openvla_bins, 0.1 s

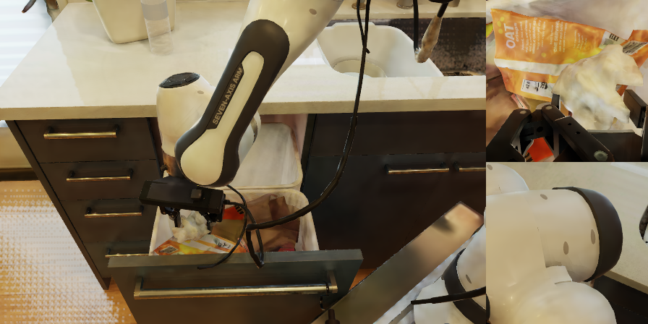R -107 143 784, -1 82 58, -98 -11 14, 69. Camera 479, 0 -72 -70

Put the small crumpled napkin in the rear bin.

128 117 124 137 125 126 81
